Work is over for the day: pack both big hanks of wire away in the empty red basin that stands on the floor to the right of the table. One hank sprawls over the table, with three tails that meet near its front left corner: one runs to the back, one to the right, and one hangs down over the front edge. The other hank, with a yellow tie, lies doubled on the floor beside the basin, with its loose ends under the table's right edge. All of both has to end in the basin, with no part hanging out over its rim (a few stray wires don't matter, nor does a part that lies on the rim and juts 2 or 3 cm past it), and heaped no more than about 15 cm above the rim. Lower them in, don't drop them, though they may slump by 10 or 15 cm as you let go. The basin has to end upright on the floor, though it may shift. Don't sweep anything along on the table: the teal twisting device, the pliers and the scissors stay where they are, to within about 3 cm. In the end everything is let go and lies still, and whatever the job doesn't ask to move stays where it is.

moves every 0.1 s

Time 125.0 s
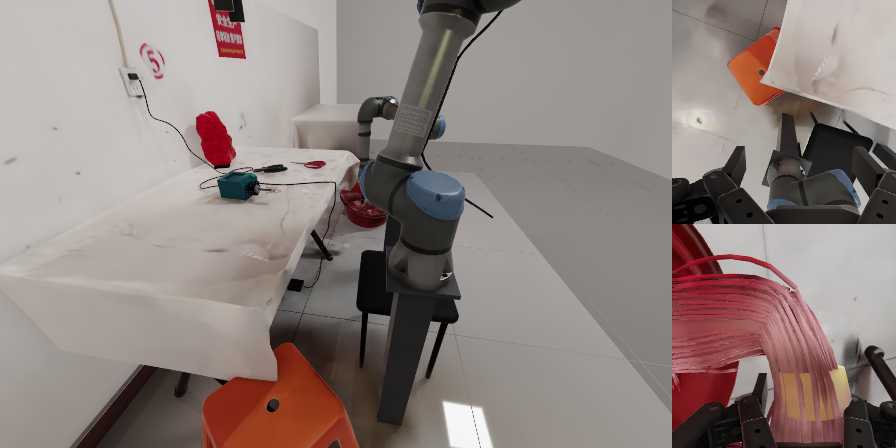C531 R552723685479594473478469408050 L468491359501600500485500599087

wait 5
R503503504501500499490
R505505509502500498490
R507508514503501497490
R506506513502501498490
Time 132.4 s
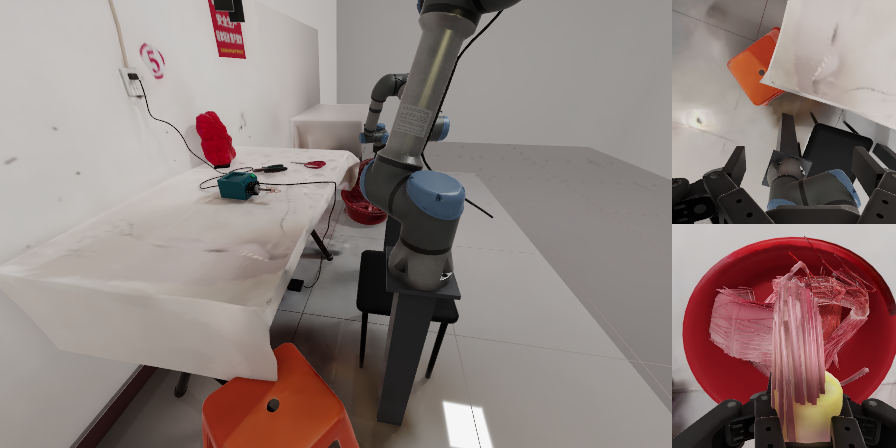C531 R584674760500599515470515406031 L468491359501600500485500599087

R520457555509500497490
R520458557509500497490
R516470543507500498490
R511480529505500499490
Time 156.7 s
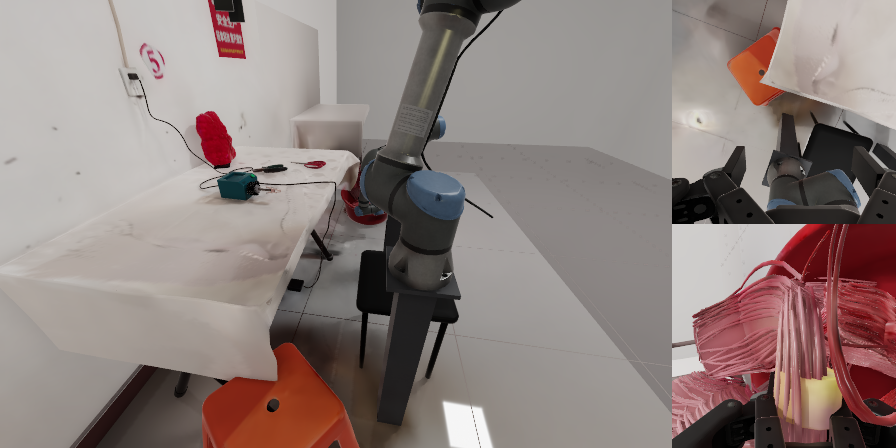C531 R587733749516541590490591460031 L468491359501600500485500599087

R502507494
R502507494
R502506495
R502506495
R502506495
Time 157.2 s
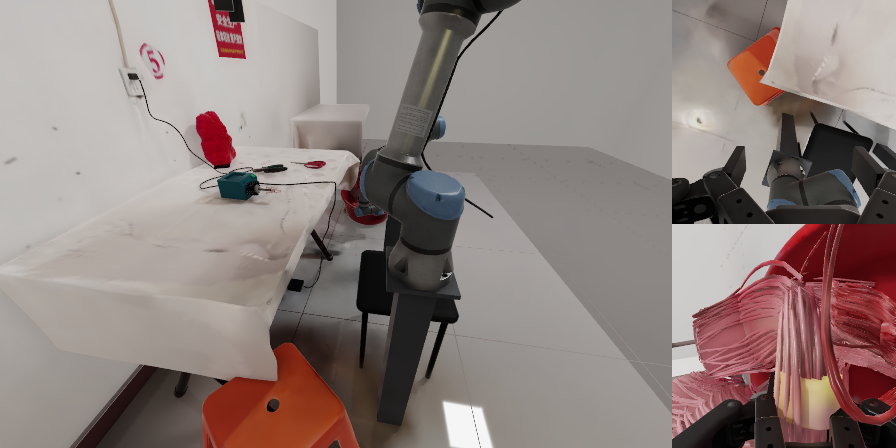C531 R587733748516541590490591460031 L468491359501600500485500599087

R502505496
R501503497
R501502498
hold
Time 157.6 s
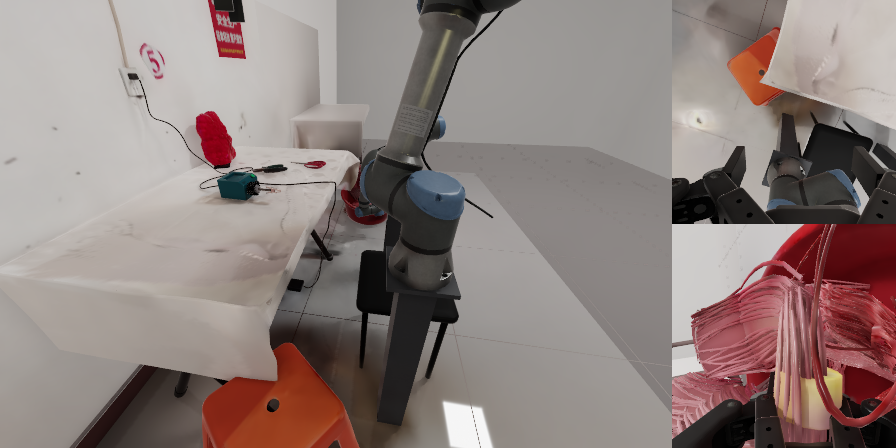C531 R587734747516542589491591459031 L468491359501600500485500599087

hold
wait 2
R496500498499498497490
R492501495498497494490
R487501491497495492490
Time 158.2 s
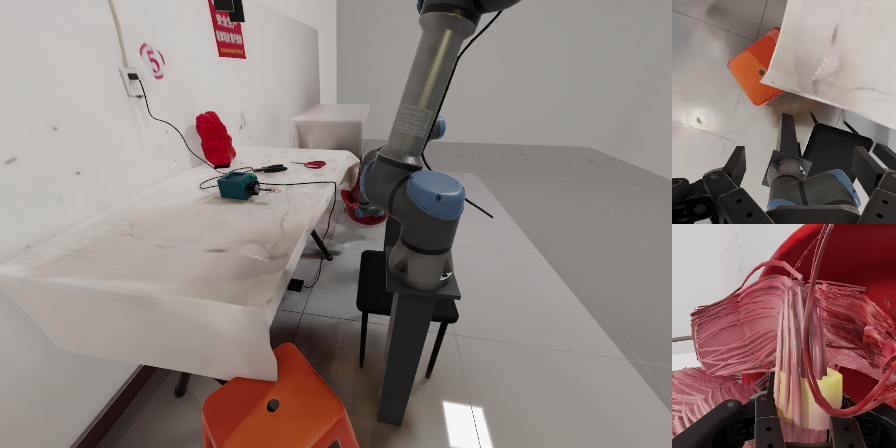C531 R586735746516543589496590457031 L468491359501600500485500599087

R485500492498494492490
R485500491497494491490
R489499495498496494490
R490500493498496494490
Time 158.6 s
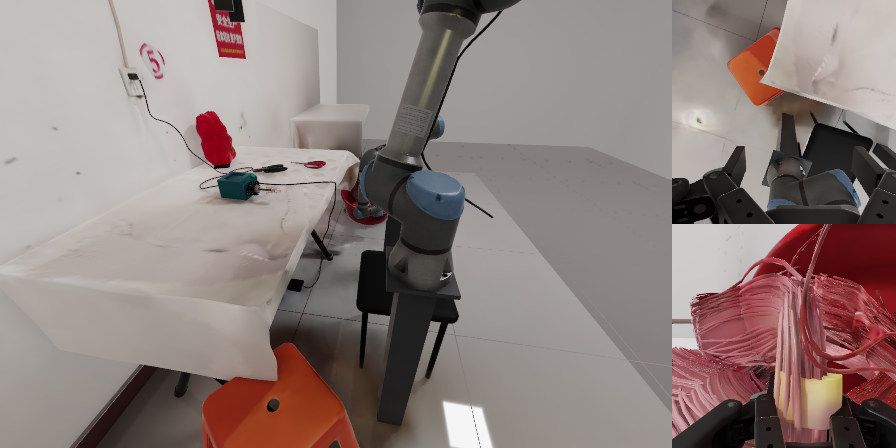C531 R582736742515544588507589454031 L468491359501600500485500599087

R489499494498495493490
R485500492497494491490
R486501492497494492490
R489499496499496495490
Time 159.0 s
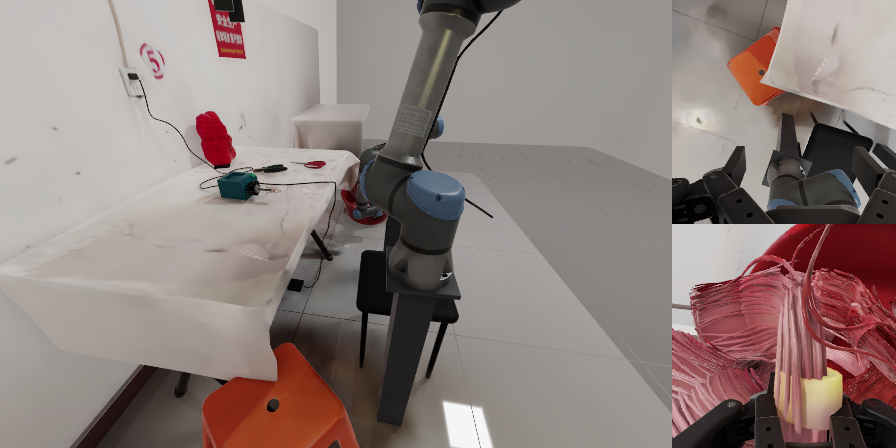C531 R578737739514546588519586452031 L468491359501600500485500599087

R490499496499496495490
R489499496499496495490
R489500495498496494490
R489499497498496495490
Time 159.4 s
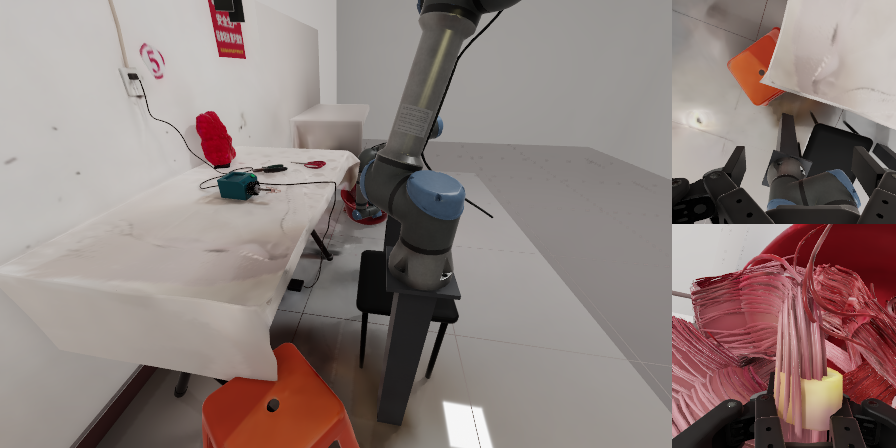C531 R576737737513547587526584451031 L468491359501600500485500599087

R490498497499497496490
R491498497499497496490
R491498498499497497490
R493499498499497497490
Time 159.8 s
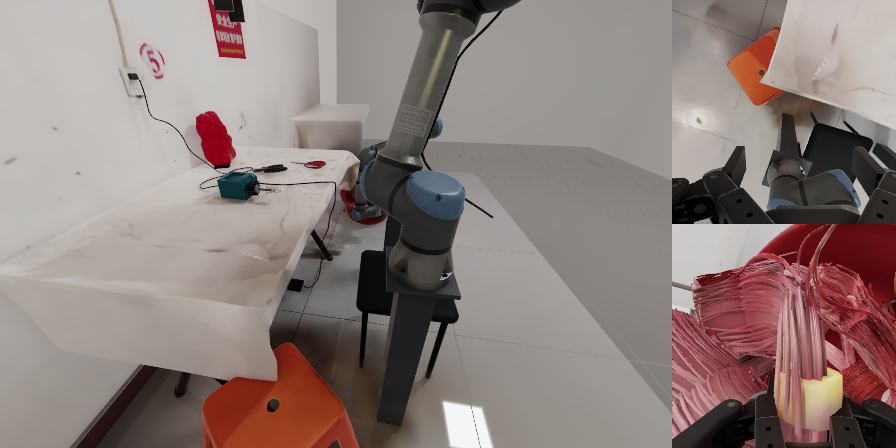C531 R574737736513548587532581451031 L468491359501600500485500599087

R493499499499497497490
R492500498499498497490
R494500497499498497490
R494501497
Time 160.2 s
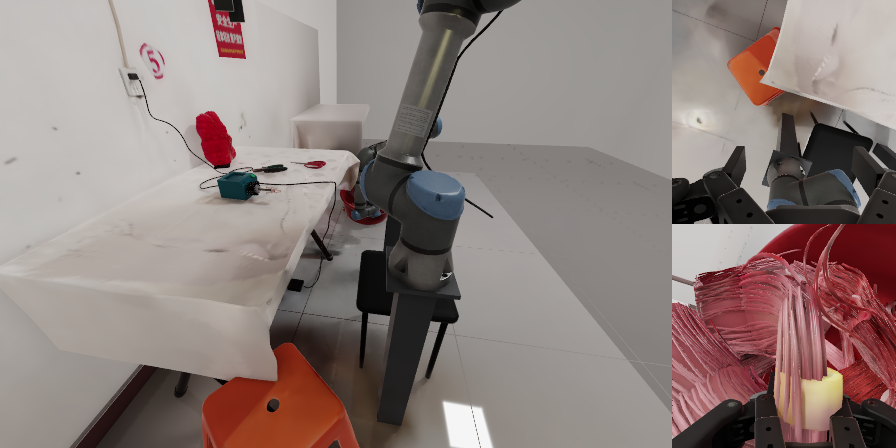C531 R572737735513548587536579451031 L468491359501600500485500599087

R495501497499498498490
R495501497
R496501497499498498490
R496501497
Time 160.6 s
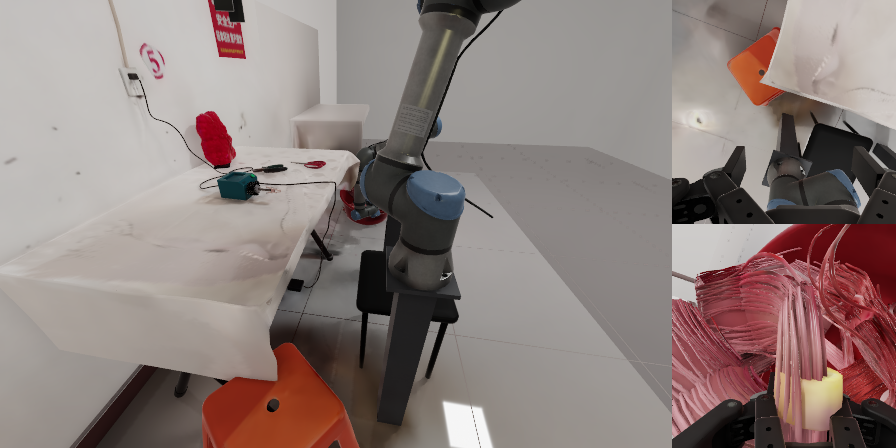C531 R571737734512548587538578451031 L468491359501600500485500599087

R496501497499498498490
R496502497
R497502498499498498490
R496502498
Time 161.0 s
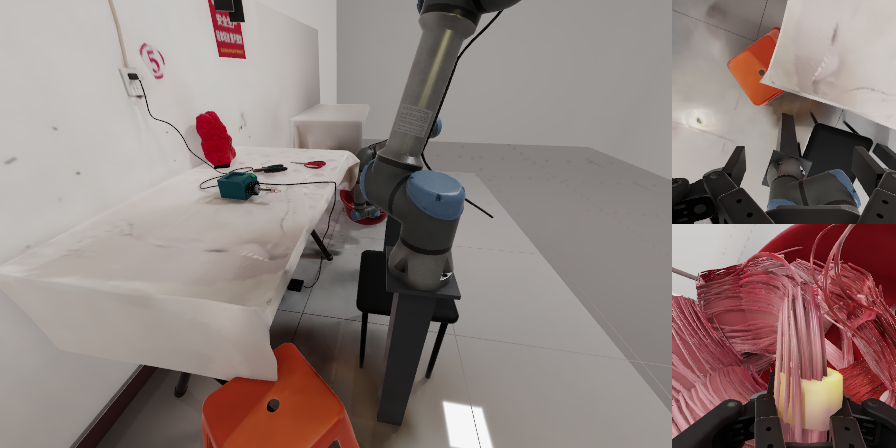C531 R570737734512549587540577451031 L468491359501600500485500599087

R496502497499498498490
R496502496
R496502496498498498490
R496503496
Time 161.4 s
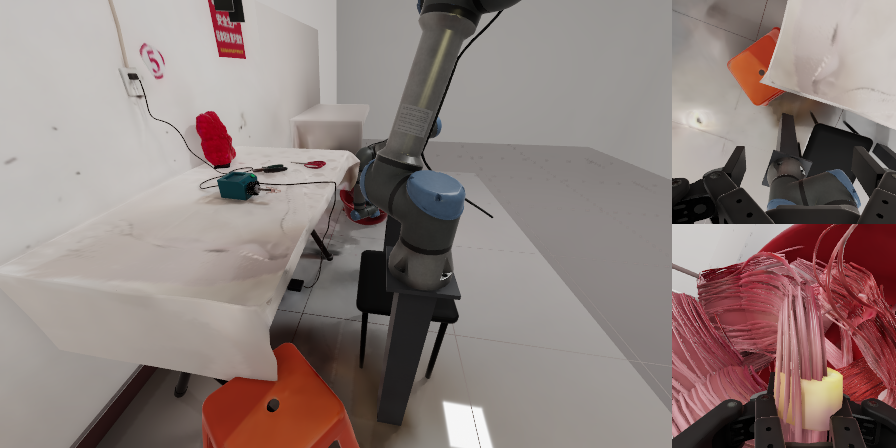C531 R569737733512549586542576451031 L468491359501600500485500599087

R496503497
R497502499
R498502499
R498502499
R498502499
R498502499
R498502499
R498502499
R498502499
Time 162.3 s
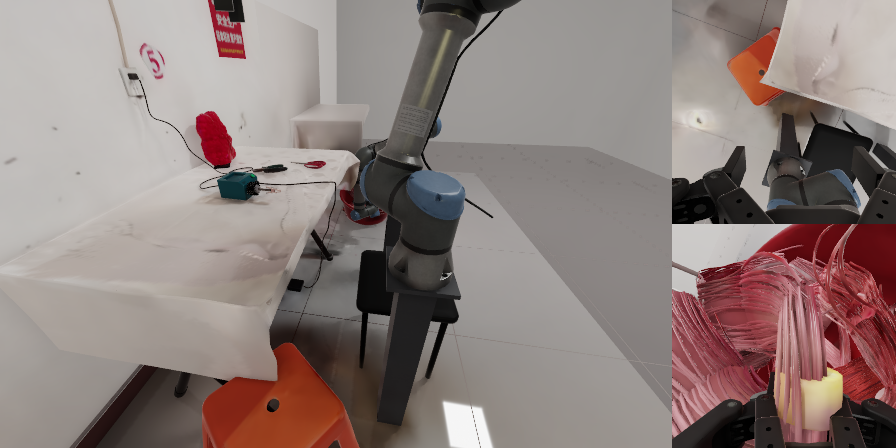C531 R569737733512549586543576451031 L468491359501600500485500599087

R498498501497500501534
R498493503494501503534
R499493503495501503534
R499493504499501502525
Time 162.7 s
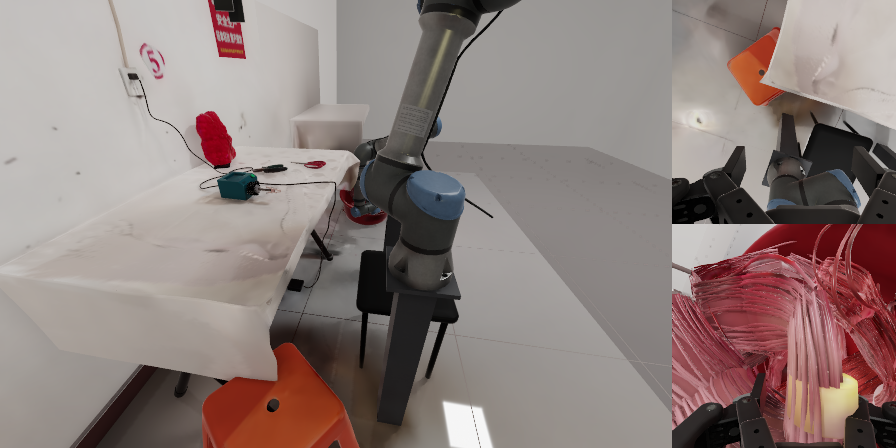C531 R569736733511554583541574446052 L468491359501600500485500599087

R499489502496502503513
R499480501492504506500
R497471497488506508500
R496470494488506508500
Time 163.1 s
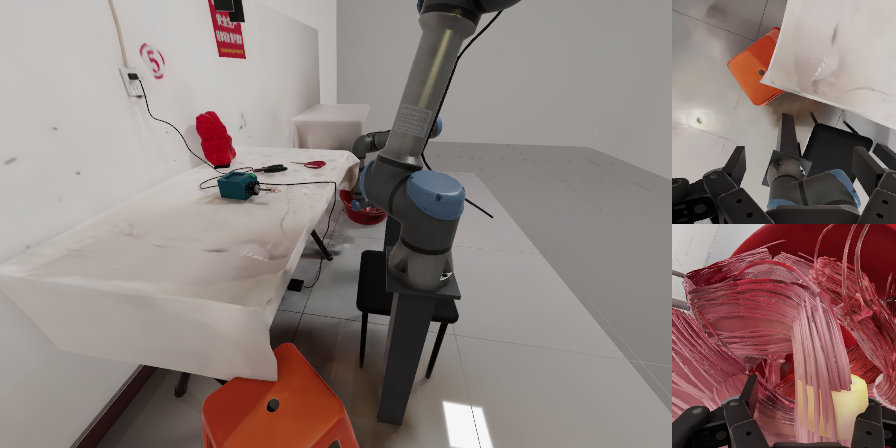C531 R569731733511562578535571439065 L468491359501600500485500599087

R495469490487507507500
R495469491488507507500
R495467494488507507500
R495467497489506507500
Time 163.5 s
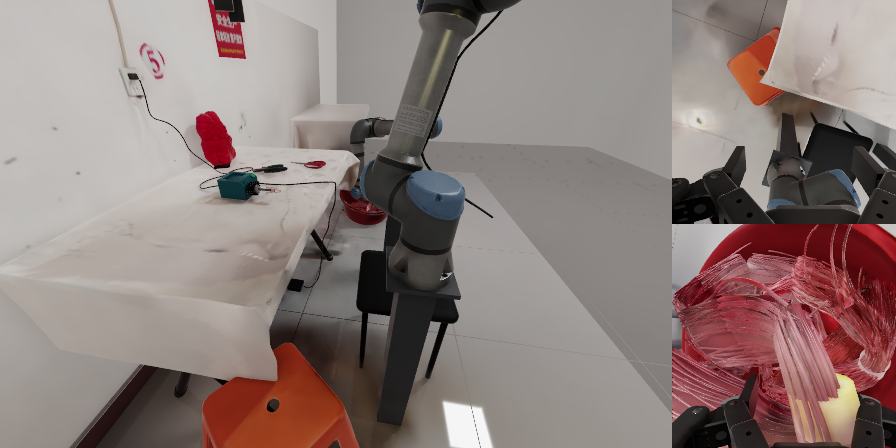C531 R567720728511576564522561424065 L468491359501600500485500599087

R496459506488508507522
R495452511487509506522
R495443520487510506521
R495441522487510506508
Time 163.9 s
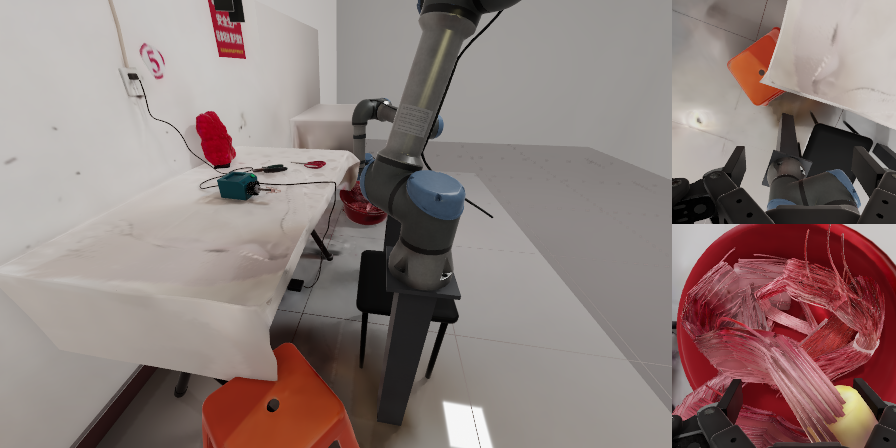C531 R566703732512586549510548413087 L468491359501600500485500599087

R496440526487511507500
R496440525486511507500
R496440525486510506500
R496439525487510506500
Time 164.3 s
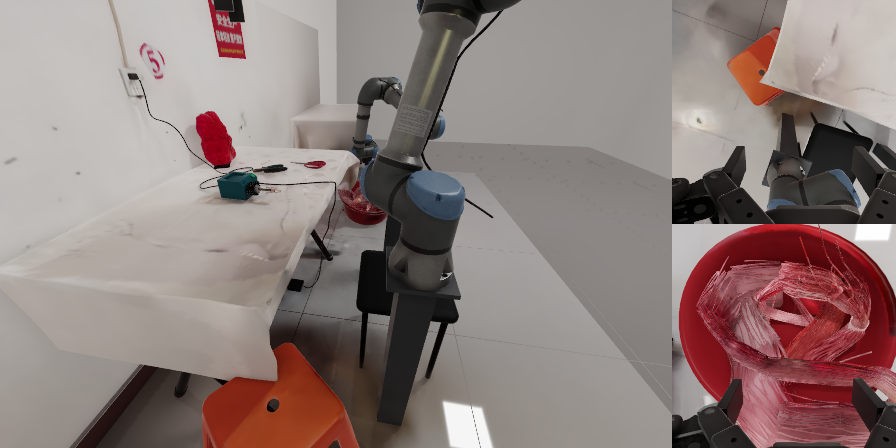C531 R564683740510595531495531405087 L468491359501600500485500599087

R496439526487510506500
R496440525487511506500
R496441525486511506500
R496442524487511506500
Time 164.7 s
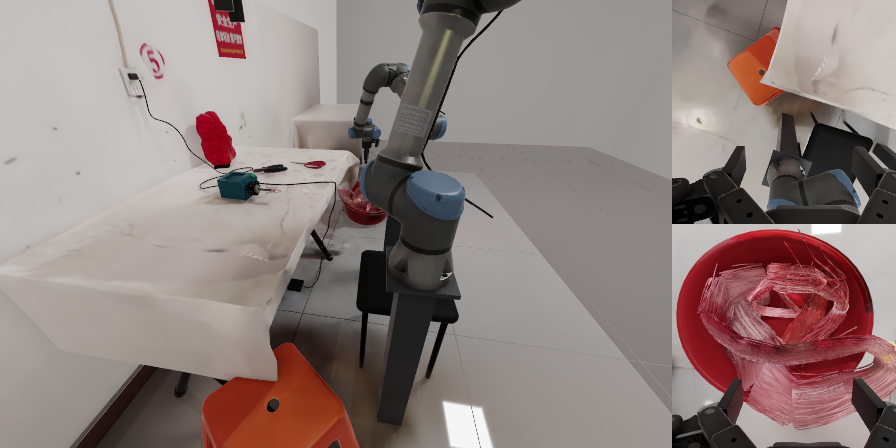C531 R563662748506599512480513403087 L468491359501600500485500599087

R496449522489509506500
R497455519491507505500
R498468514493505503500
R499474511495504502500
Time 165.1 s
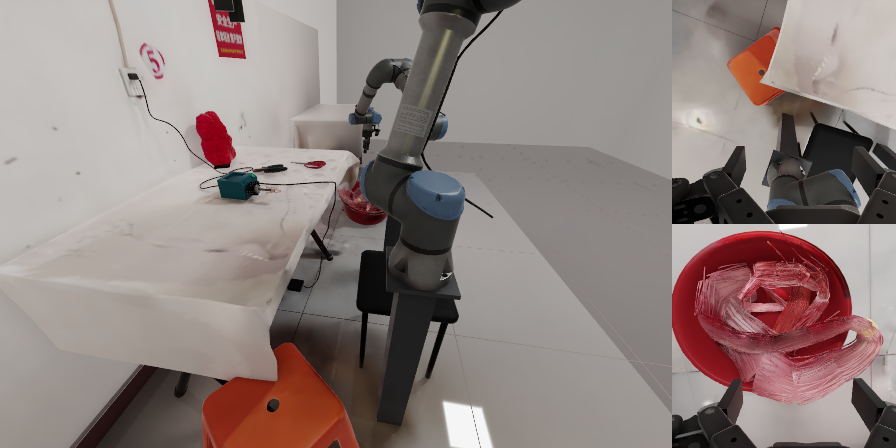C531 R562648754502600500472501404087 L468491359501600500485500599087

R499487506498502501500
R500493503
R500498501
R500498501
R500498502
R500498501
R500498501
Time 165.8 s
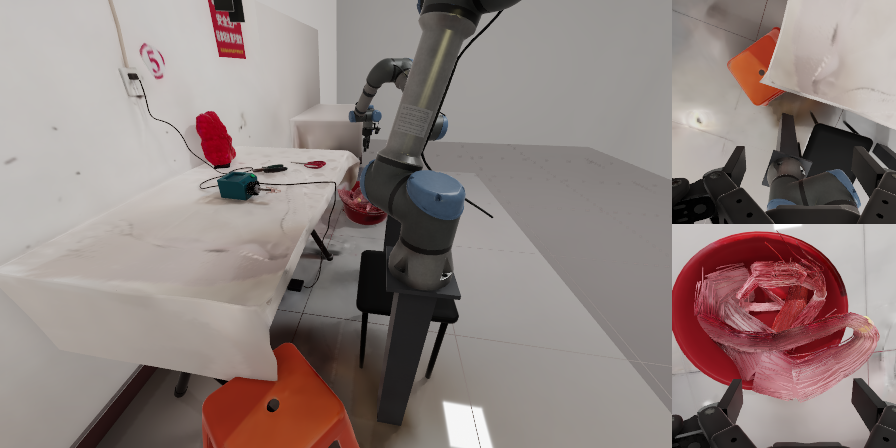C531 R562645755501600499471499404087 L468491359501600500485500599087

hold
hold
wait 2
R500503500500502500500
R500510498500506502500
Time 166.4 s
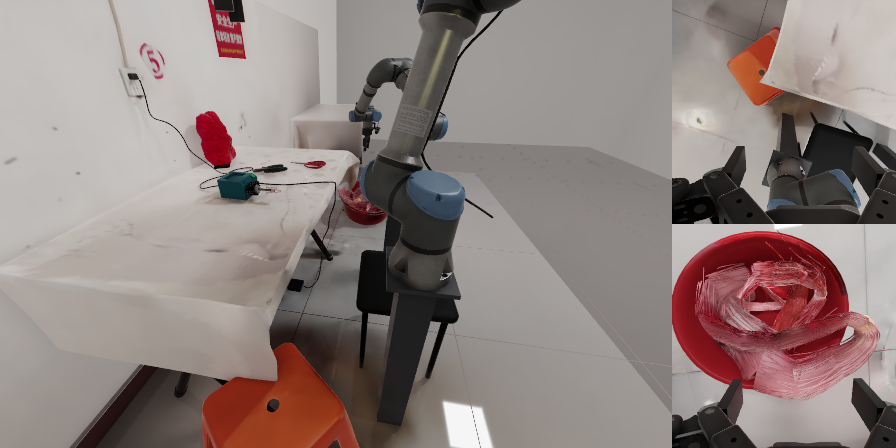C531 R562645755501600499470500405087 L468491359501600500485500599087

R500521495499511504500
R500533490499516506500
R500542486498521507500
R500548482497526508500
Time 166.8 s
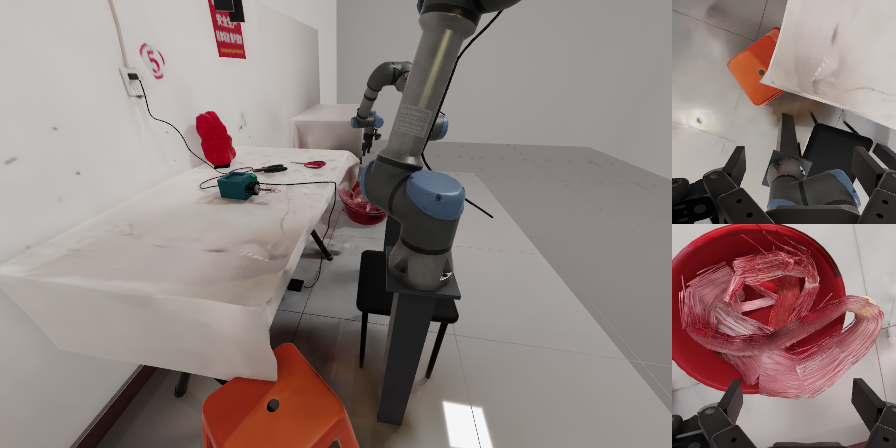C531 R561656752493600499450496413087 L468491359501600500485500599087

R501552479496529509500
R501554476495531510500
R502554473494532511500
R502553470493533511500
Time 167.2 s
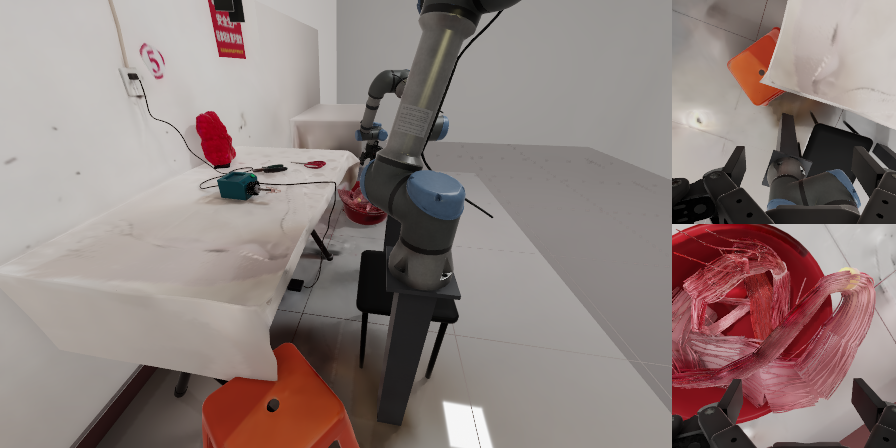C531 R562675744480598499422483439087 L468491359501600500485500599087

R502550467492533511500
R502545466492531511500
R502540466491529510500
R502535468491526509500
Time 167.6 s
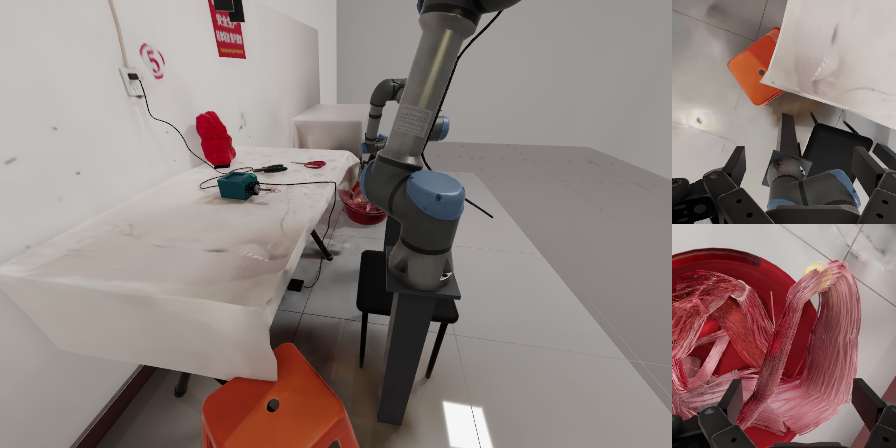C531 R562688734468595500410469471087 L468491359501600500485500599087

R501530471491523508500
R501523475493519507500
R501517480494514506500
R501511486496509504500
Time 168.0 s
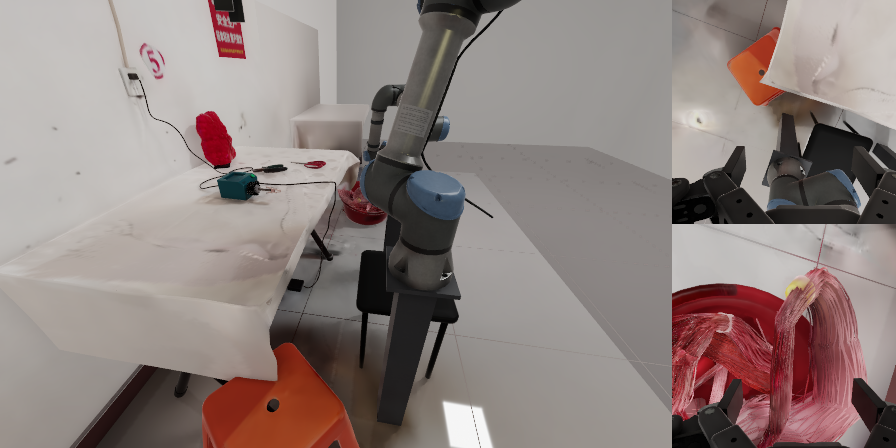C531 R563697725458591500409458499087 L468491359501600500485500599087

R501506493498504502500
R500503497
R500502498
R500502498
R500502499
R500502499
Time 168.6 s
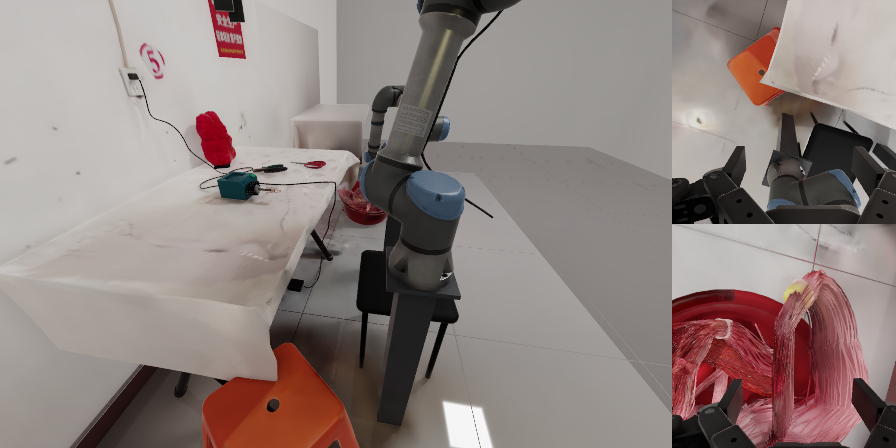C531 R563698724457591500410457501087 L468491359501600500485500599087

hold
hold
hold
R498506500
R496511500
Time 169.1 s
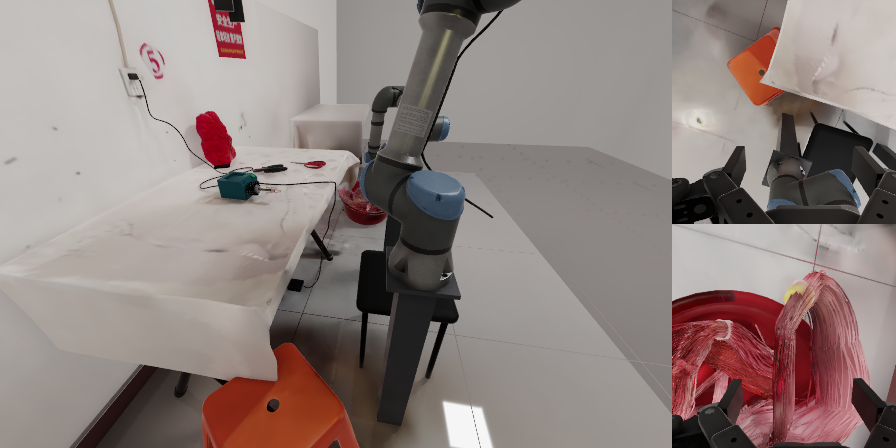C531 R563699724458591500409458501087 L468491359501600500485500599087

R494516500
R496512501
R496512501500500500488
R496512501500500500488
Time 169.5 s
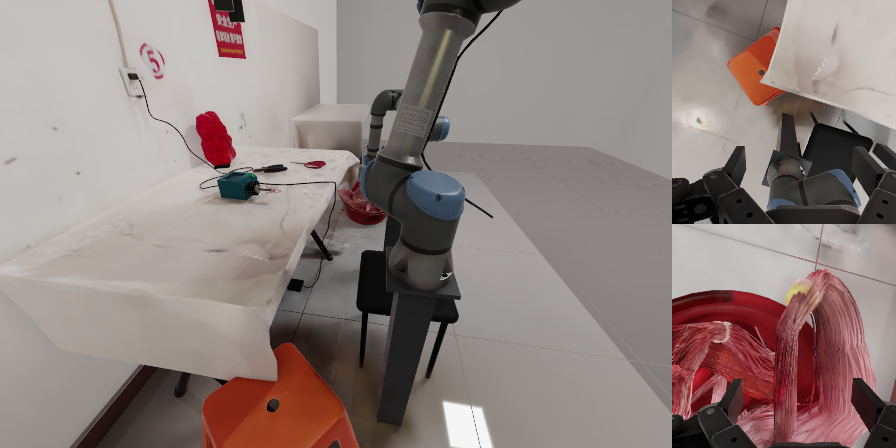C531 R561704724458591500409458501081 L468491359501600500485500599087

R494515501500500500489
R494516501
R494516502
R495515501
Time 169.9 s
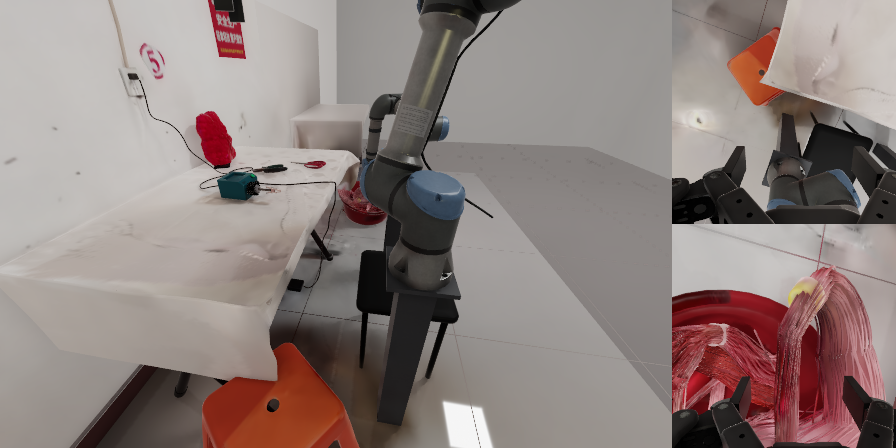C531 R559709724458591500409458501076 L468491359501600500485500599087

R495514501500499500494
R494514501500499499494
R494515501500500499495
R494516500
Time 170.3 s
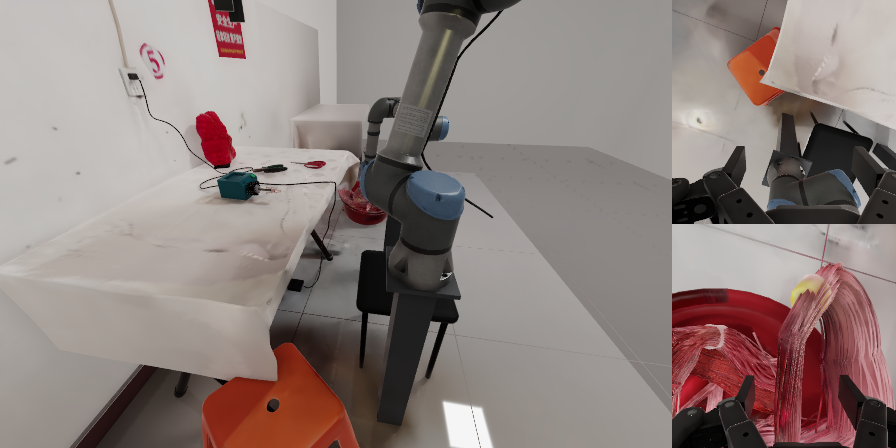C531 R557715724458591499409458501070 L468491359501600500485500599087

R495513500
R494513501
R494513501
R494515501
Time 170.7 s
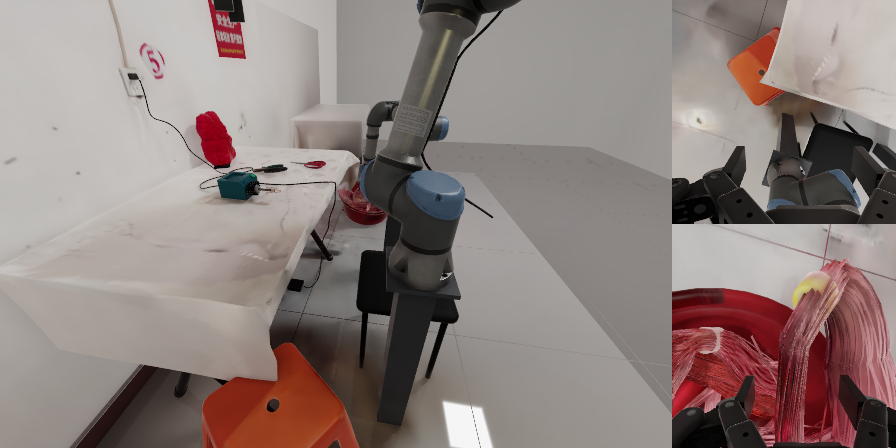C531 R555720724458591500409459501070 L468491359501600500485500599087

R495510500
R495510501
R495509501
R495512501
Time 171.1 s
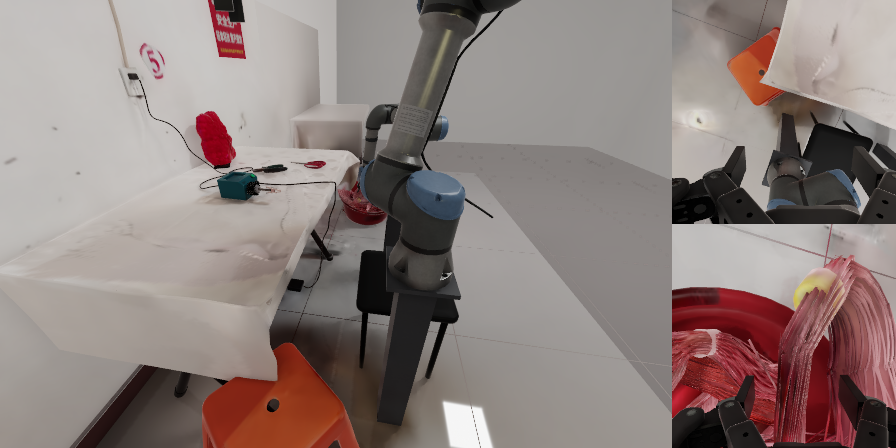C531 R553724724458591500409459501070 L468491359501600500485500599087

R495510500
R496508501
R497506501
R497506501
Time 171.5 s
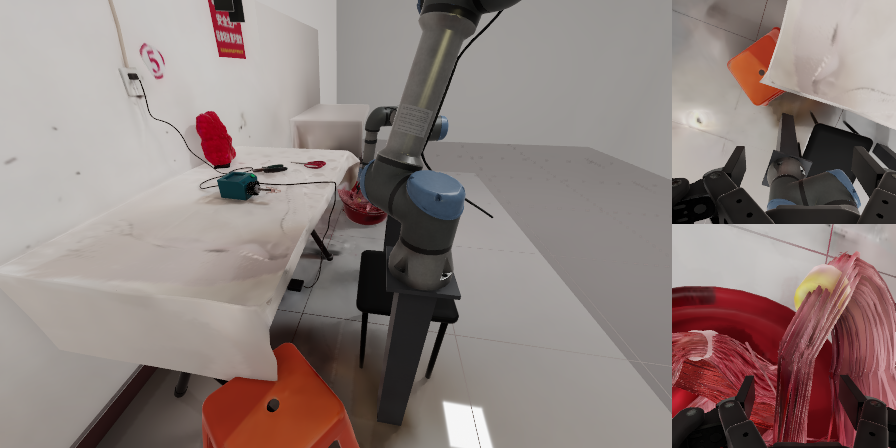C531 R552727724458591500409458501070 L468491359501600500485500599087

R497507500
R497507500
R497506500
R497505501
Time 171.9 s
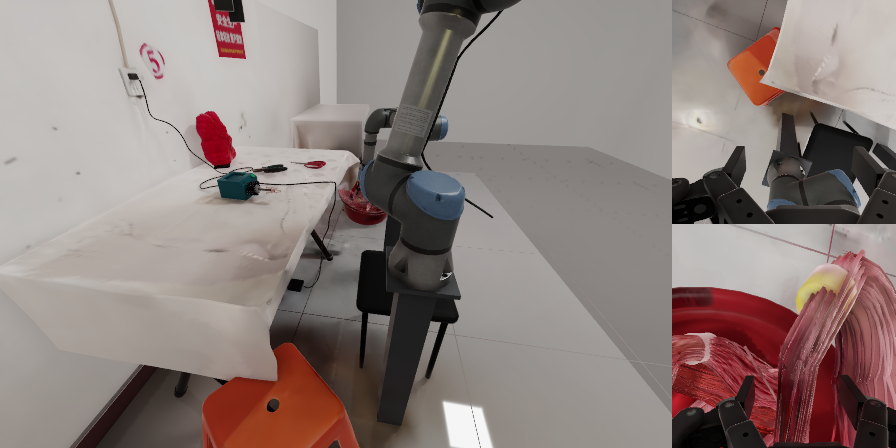C531 R551729724459591500409459501070 L468491359501600500485500599087

R497504501
R498504501
R499503500
R499503501
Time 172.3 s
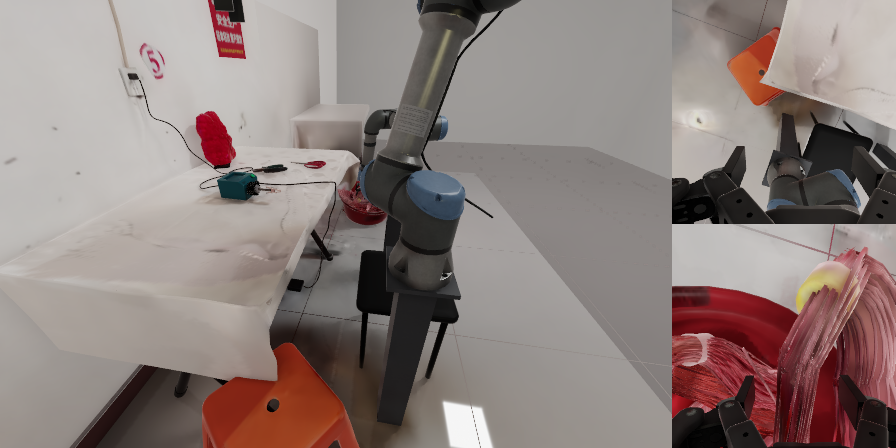C531 R550730724458591500409458501070 L468491359501600500485500599087

R498502500
R498503500
R498502500
R499503501
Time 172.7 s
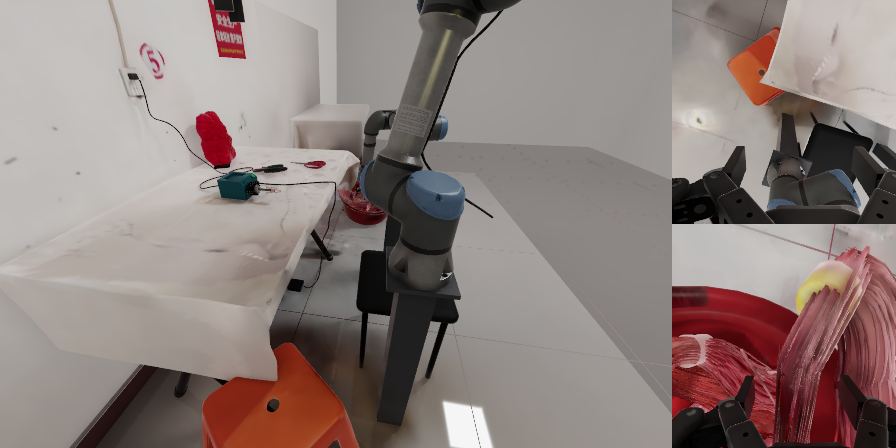C531 R550731724458591500409459501070 L468491359501600500485500599087

R499502501
R499503500
R499502500
R498503500
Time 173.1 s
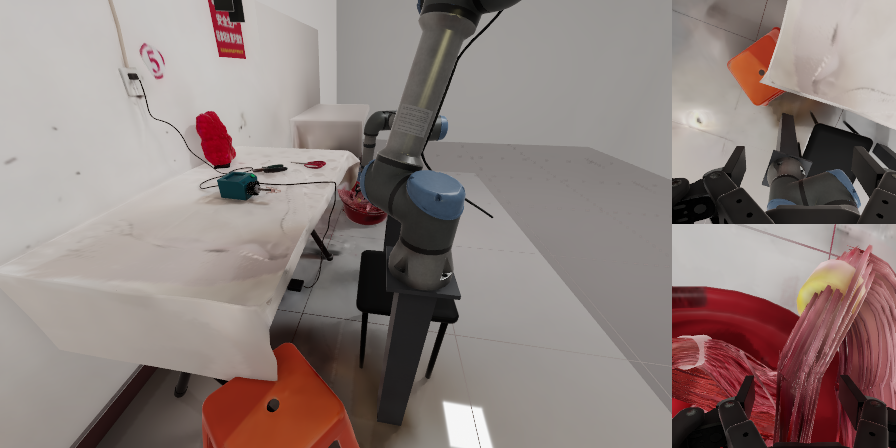C531 R549732724459591500409459501070 L468491359501600500485500599087

R498502501
R499503500
R499502501
R499502501
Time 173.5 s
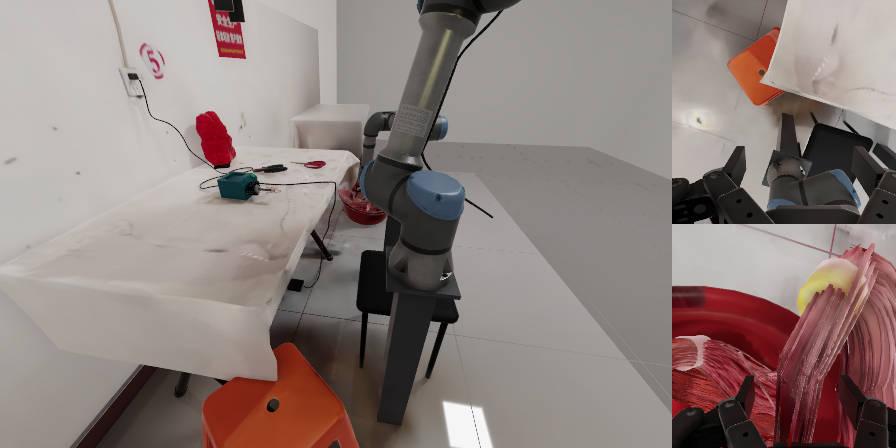C531 R549733724458591500409459501070 L468491359501600500485500599087

hold
hold
hold
hold
R500500500500500500460
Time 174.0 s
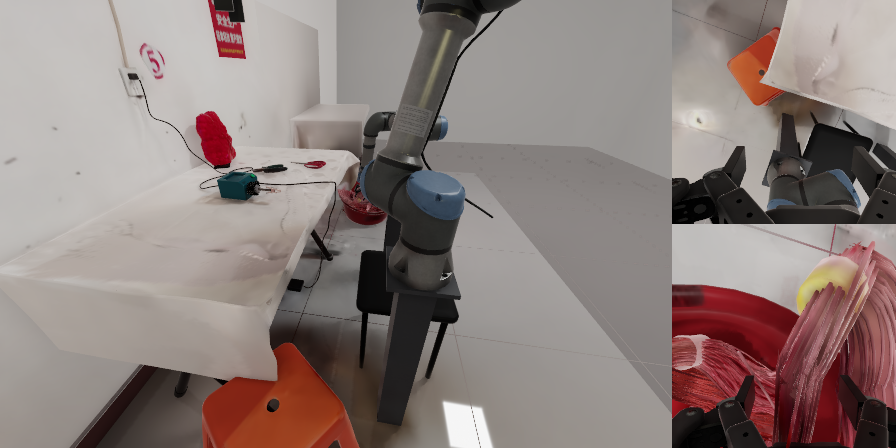C531 R549733725458591500409458501070 L468491359501600500485500599087

R500500500500500500460
R500500500500500500460
R500500500500500500460
R500500500500499501463
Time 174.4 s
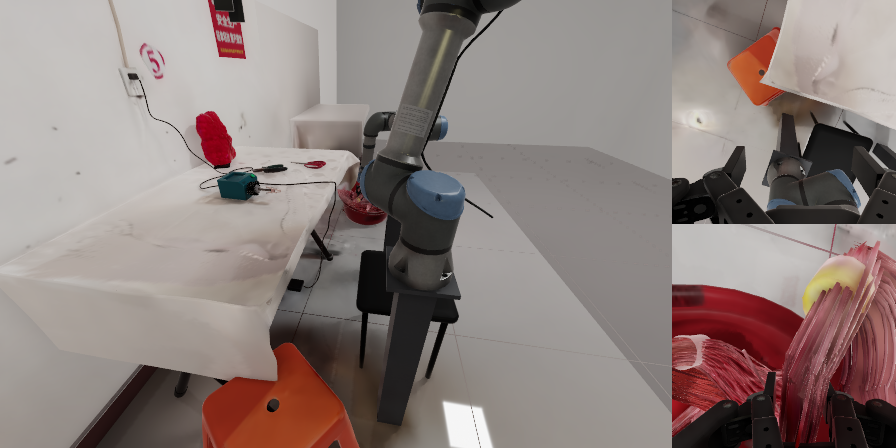C531 R549733725458591500409459501035 L468491359501600500485500599087

R500500500500500501464
R500500500500500500464
hold
hold
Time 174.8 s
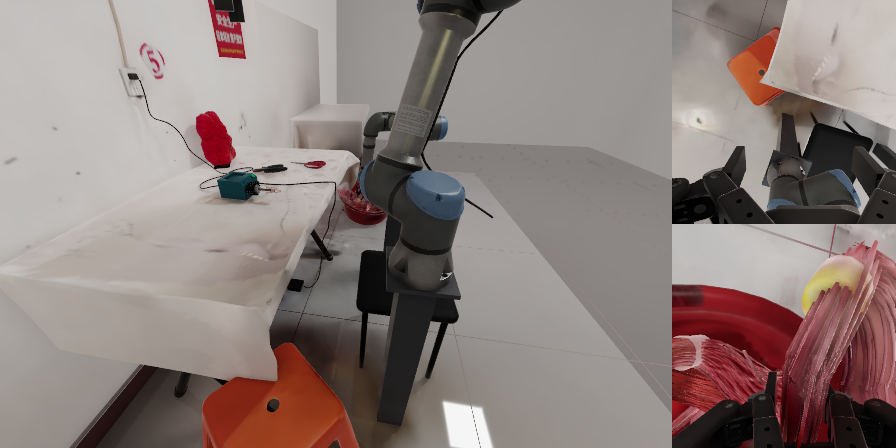C531 R549734725458591500409458501034 L468491359501600500485500599087

hold
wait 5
R505499502501498500490
R511498504501497499490
R516497506501496499490
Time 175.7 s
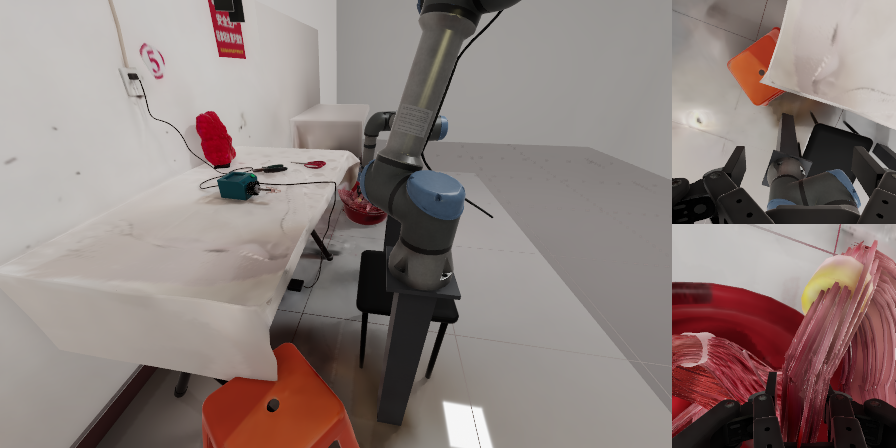C531 R550733725459591499409459499034 L468491359501600500485500599087

R511498506
R511498507500497499490
R511497508500497498490
R515497509501496498490
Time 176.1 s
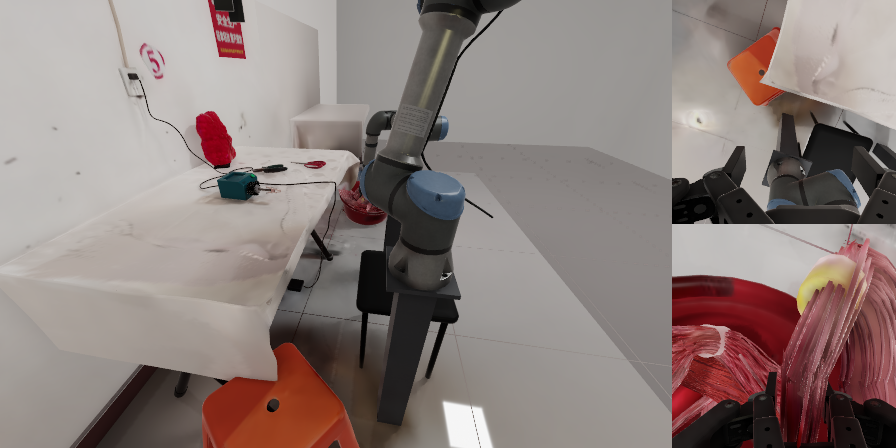C531 R555733726460592497408460496034 L468491359501600500485500599087

R515497509501497498490
R511497508501497499490
R512498508501497498490
R512498509501497498490
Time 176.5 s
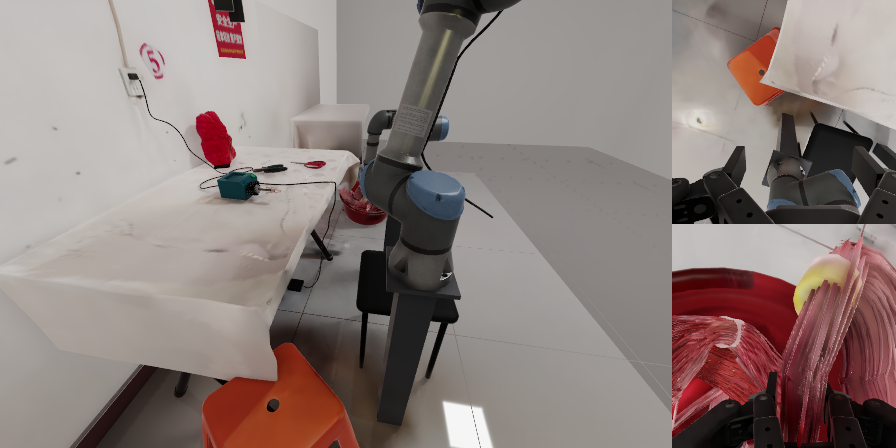C531 R560733728463593496408462491033 L468491359501600500485500599087

R515498511501496497490
R515498511501496497490
R512499509501497498490
R511500509501497498490
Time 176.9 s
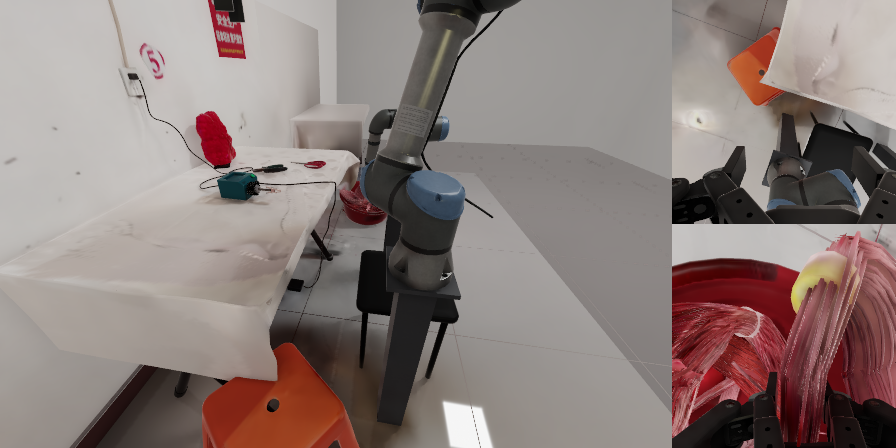C531 R564732731466594495407465487033 L468491359501600500485500599087

R512501510501497497490
R514502511501496496490
R515502511501496496490
R509501508501498498490
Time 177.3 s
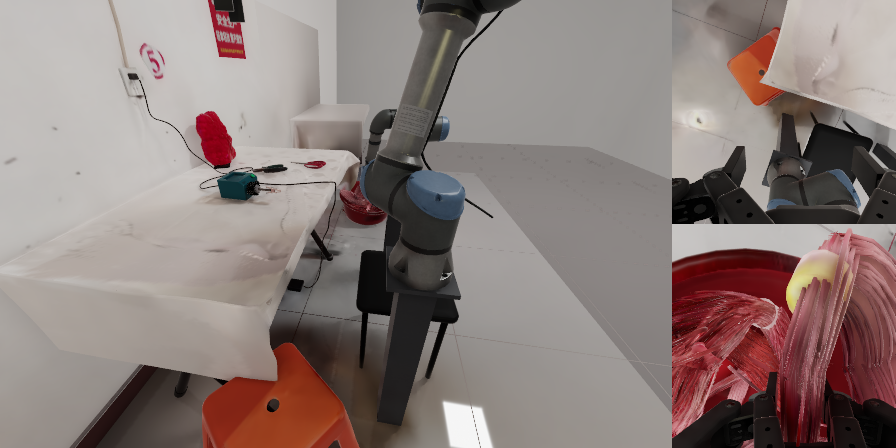C531 R569733734469595494407469483033 L468491359501600500485500599087

R509502507501498498490
R508503507501498497490
R511504509501496496490
R510504508501497497490
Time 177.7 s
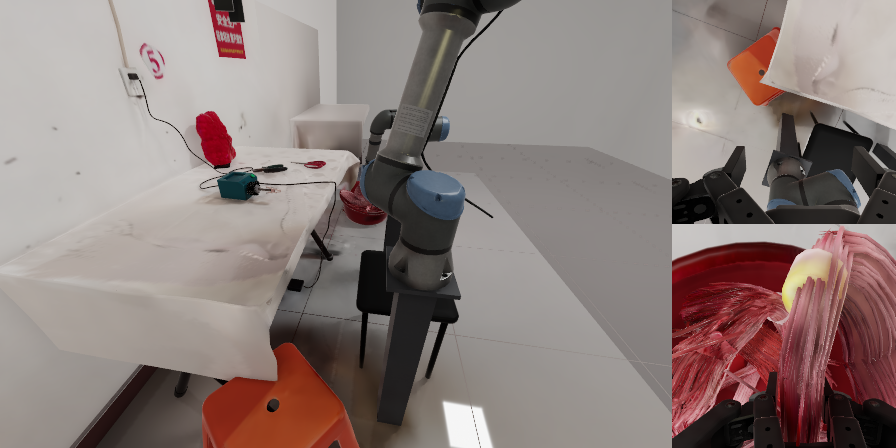C531 R572733737473596494406473479033 L468491359501600500485500599087

R509504507501497498490
R508504507501498498490
R507504507501498497490
R506503507501498497490
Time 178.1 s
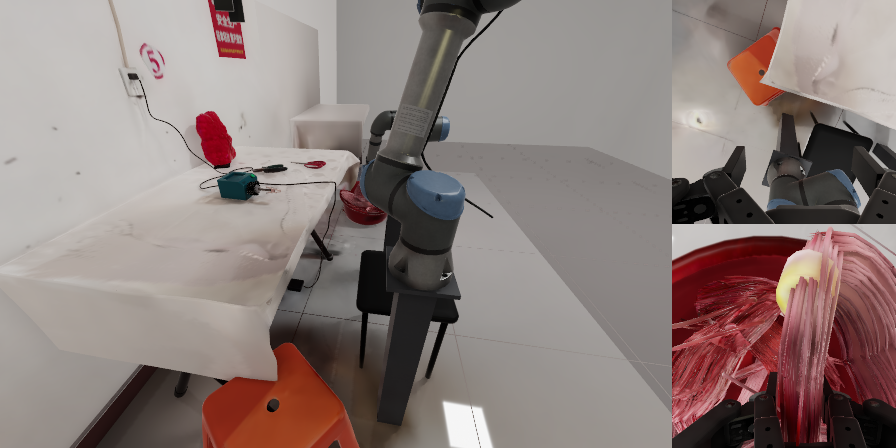C531 R575734739476597494406475476032 L468491359501600500485500599087

R506503506501498498490
R505503505501498498490
R504503505
R504502504500499498490
